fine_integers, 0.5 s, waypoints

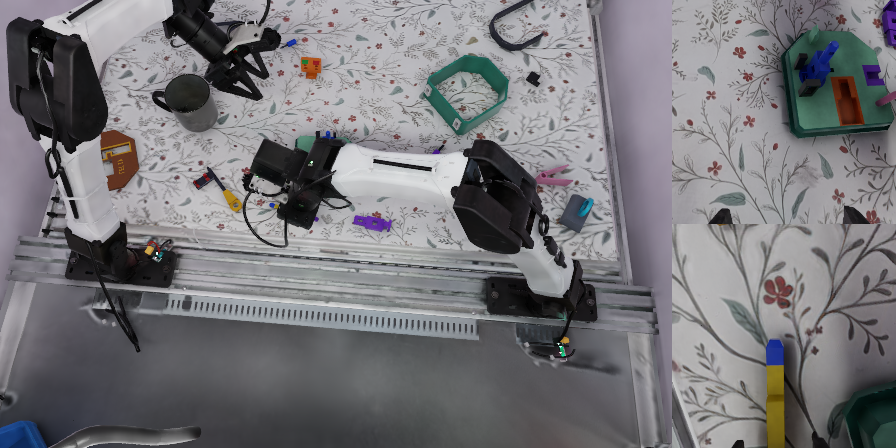R 137 78 29, 6 26 -96, 97 -24 0, 32. L 345 162 132, -19 -66 -72, -98 8 19, 53. Camera -154 -21 854, 31 2 -95, 8 -100 1
13684,7842,2922,-23289,-18286,-3127,3200,34519,16177,13231,17121,-17284,4712,5310

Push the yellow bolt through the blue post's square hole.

13585,7757,1999,-23386,-18259,-3042,3270,34541,16207,13254,17121,-17298,4729,5364
